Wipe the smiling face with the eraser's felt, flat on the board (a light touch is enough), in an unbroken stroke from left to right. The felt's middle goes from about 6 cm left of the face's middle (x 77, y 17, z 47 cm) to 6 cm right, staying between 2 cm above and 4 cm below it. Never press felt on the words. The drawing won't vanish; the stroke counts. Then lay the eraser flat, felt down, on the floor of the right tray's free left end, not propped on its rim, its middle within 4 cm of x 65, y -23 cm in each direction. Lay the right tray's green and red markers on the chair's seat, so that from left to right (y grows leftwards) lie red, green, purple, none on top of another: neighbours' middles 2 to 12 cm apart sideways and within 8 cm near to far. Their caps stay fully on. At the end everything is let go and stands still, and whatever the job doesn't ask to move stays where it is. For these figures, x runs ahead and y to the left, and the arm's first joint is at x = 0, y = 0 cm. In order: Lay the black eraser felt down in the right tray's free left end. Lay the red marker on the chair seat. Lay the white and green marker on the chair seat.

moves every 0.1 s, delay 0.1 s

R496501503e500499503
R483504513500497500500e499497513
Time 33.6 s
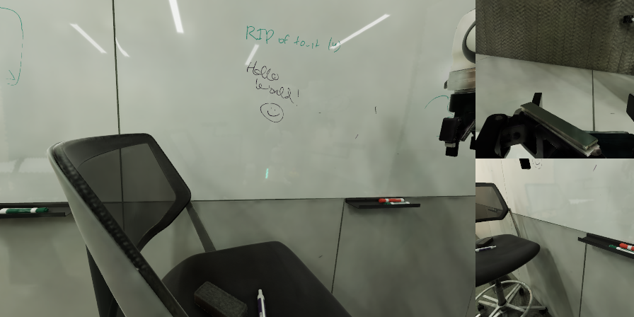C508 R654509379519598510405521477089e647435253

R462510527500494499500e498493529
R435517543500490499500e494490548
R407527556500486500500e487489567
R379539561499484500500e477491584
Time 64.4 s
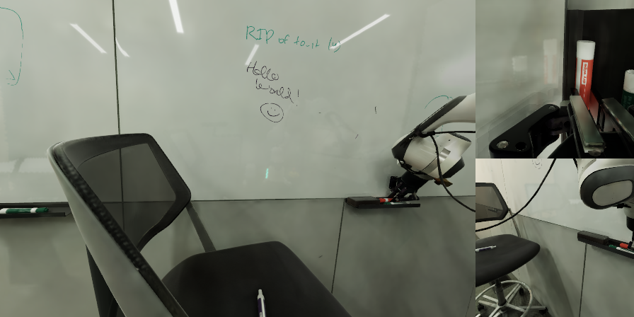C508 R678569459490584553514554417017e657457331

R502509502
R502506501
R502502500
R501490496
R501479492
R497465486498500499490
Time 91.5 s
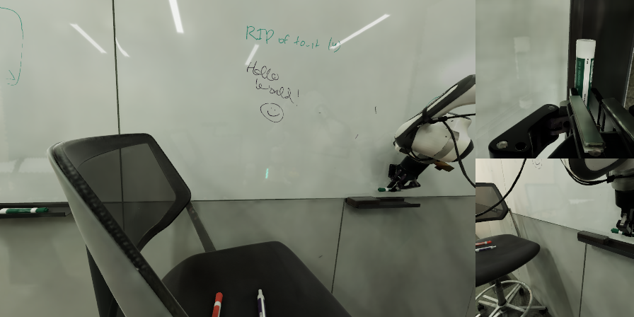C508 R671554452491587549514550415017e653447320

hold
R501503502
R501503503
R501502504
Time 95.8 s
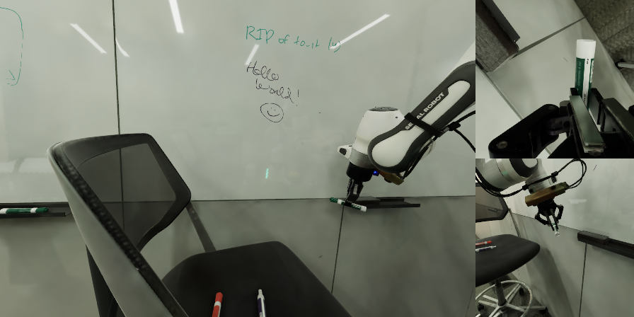C508 R604561419504594535452532418017e631438305

R471509461495514501490
R471509461496514501490
R472509462496514501490
R472510463496514500490
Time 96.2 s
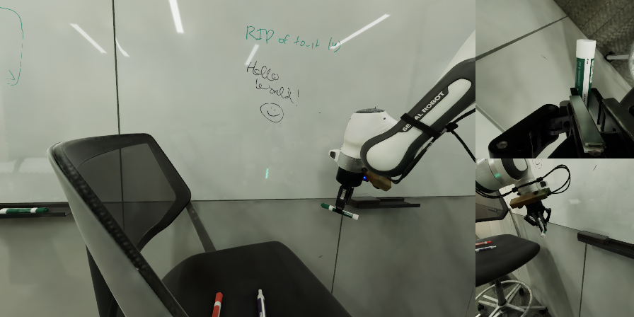C508 R592565411505595531441527424017e628438304

R472510463496514500490
R472511464496514500490
R472513466496514500490
R472514467495514500490
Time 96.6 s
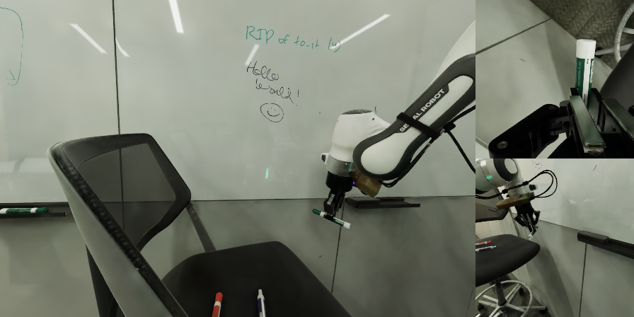C508 R580568401505596527430523432017e626438303

R471515468495515500490
R470514469495515500490
R468514470495515500490
R467514471495515500490
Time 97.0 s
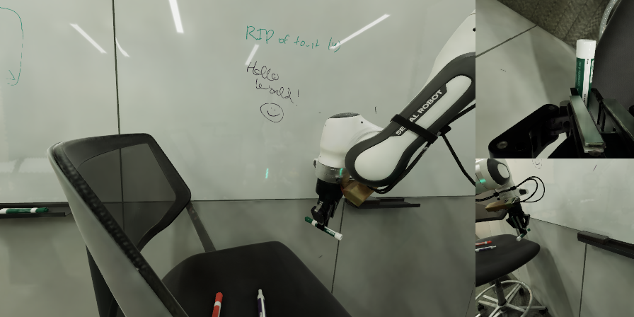C508 R569572392506597523422519440017e622439303

R467514471495515500490
R466514472495515501490
R466514472495516501490
R467513472495516501490
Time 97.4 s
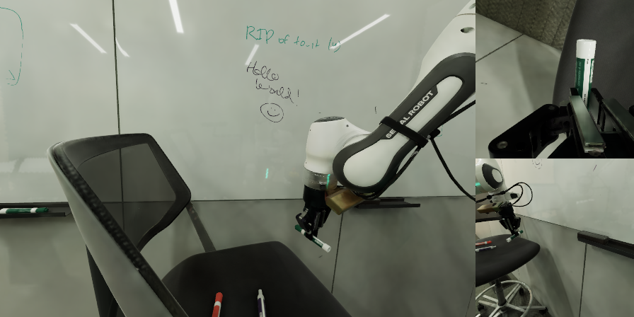C508 R558576384505598519415514450017e617441304

R467513472494515500490
R466514472494515500490
R466514472495515500490
R466514472495515500490
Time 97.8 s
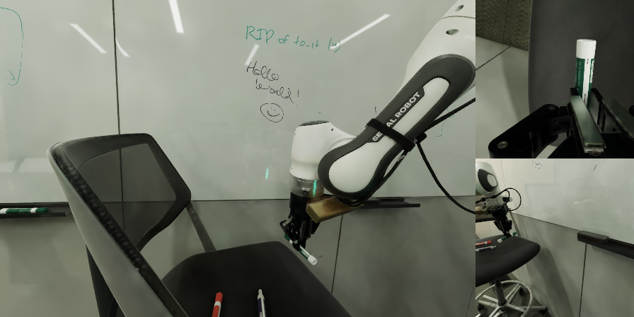C508 R546580376504599514408510461017e612443305

R466514472495515500490
R466514472494515500490
R466514472494515500490
R466514472495515500490
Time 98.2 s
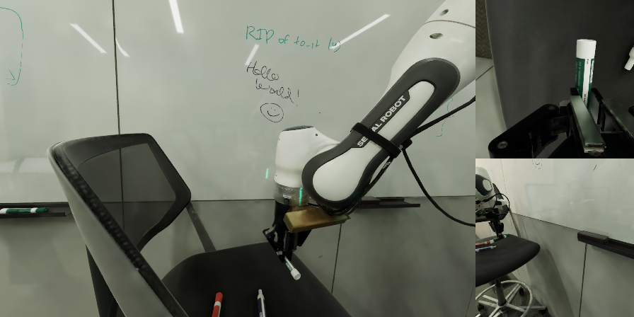C508 R534584368503599510404505473017e607446306

R466514473495515500490
R466514472495515500490
R465514472494516500490
R466514473494515500490
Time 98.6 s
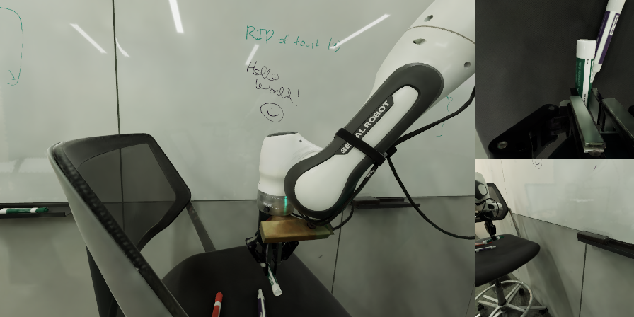C508 R522588360501600507401501485017e601450307

R467515474495515499490
R468516475495514499490e476517498
R472520477496512499490
R477523481496509498490
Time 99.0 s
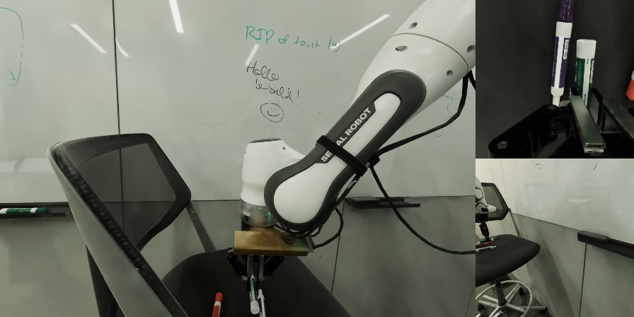C508 R511592352498600503400498498017e595455307

R485526488497507498490
R491527493498505498490
R496523499499504498490
R499518501500503499490
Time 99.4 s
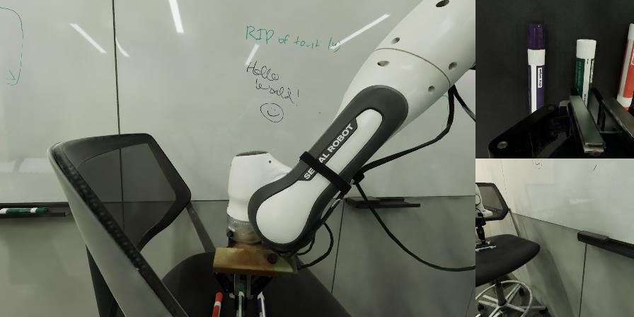C508 R505599346499600500400499503017e589459307

R500511502
R501505502
R502503502500502499514
R502503501500502499513
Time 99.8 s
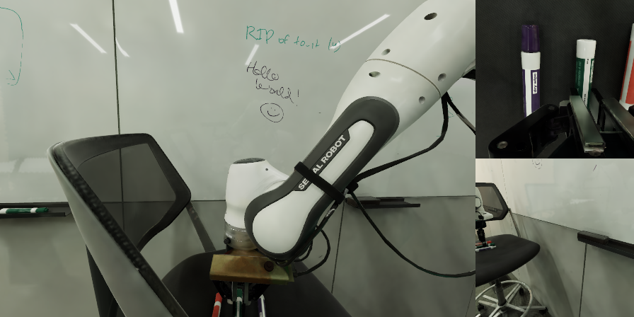C508 R504602346499600500400499503017e587462308

R503503501500502499513
R503503500500502499505
R502501500
hold
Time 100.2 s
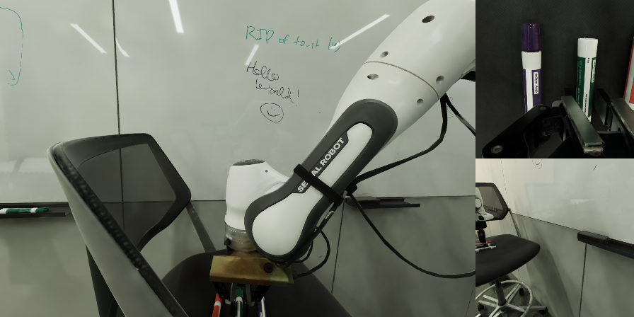C508 R505603347500600500400500505030e587462308

hold
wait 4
R501494500
R501489500
R501473499500500500540
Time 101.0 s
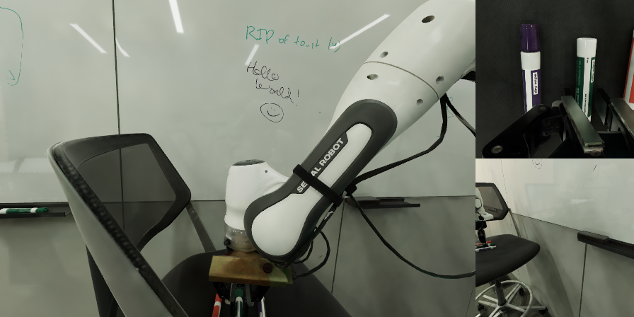C508 R505603347500600500400500505030e587462308

R502458499500499499540
R504439498499499499540
R506426496499499498540
R508428495499499498538
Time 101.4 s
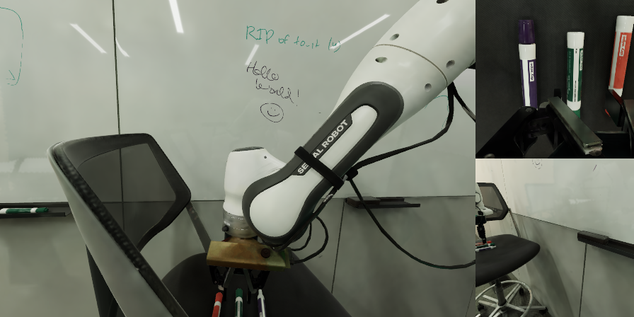C508 R503593348499600501400499506056e590458306

R509436493499499498529
R509457492499498499520
R509476492498498499511
R510491493498498498500
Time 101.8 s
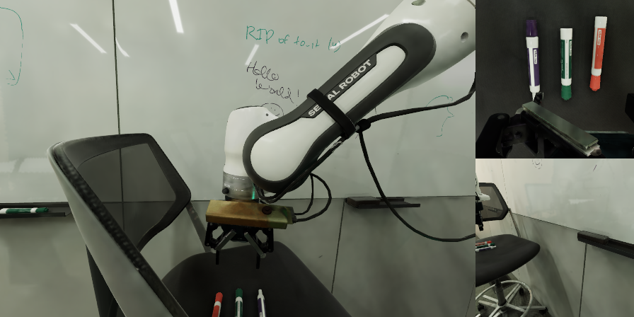C508 R502575349498600502400498507088e596451302

R511499493498498498500
R511500494498498498500
R510500494498498498500
R509499495498498498500
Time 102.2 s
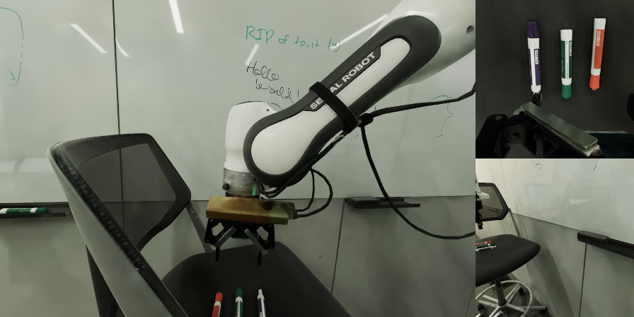C508 R503574348499600501400499507090e597450301

R508498496
R506497497
R504497499
R503497499
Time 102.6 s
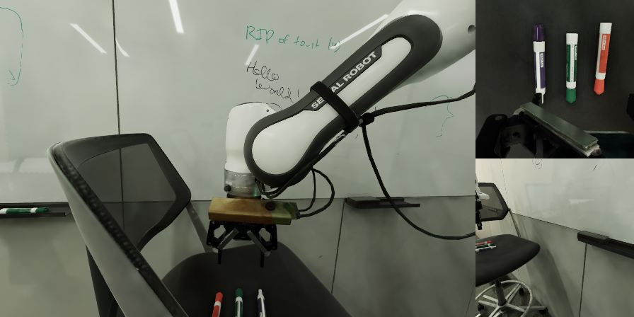C508 R504574347500600500400500505090e597450301

R502498500
hold
hold
hold
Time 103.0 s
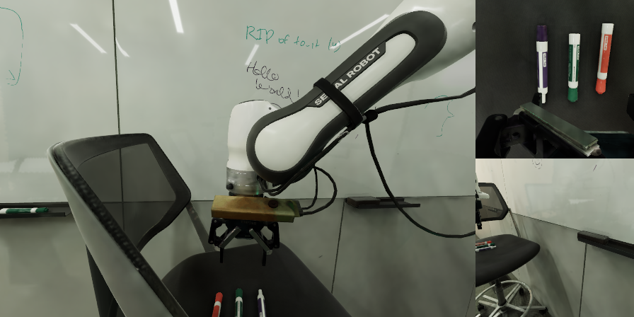C508 R505573347500600500400500505090e598449301

hold
hold
hold
hold
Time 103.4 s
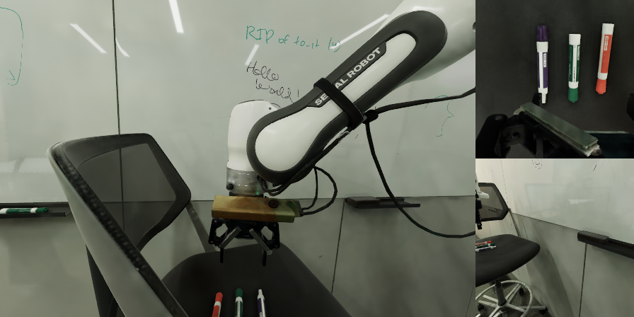C508 R505573347500600499400500505090e598449301

hold
hold
hold
hold
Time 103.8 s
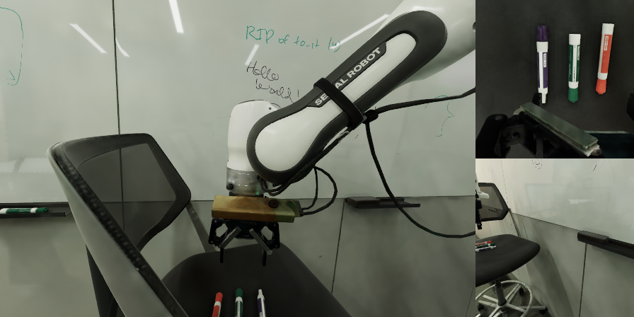C508 R505573347500600499400500505090e598449301

hold
hold
hold
hold
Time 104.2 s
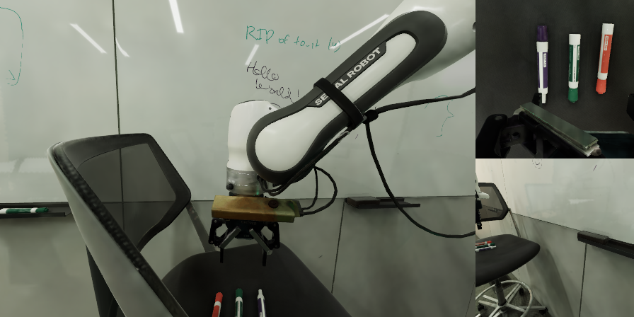C508 R505573347500600499400500505090e598449301

done
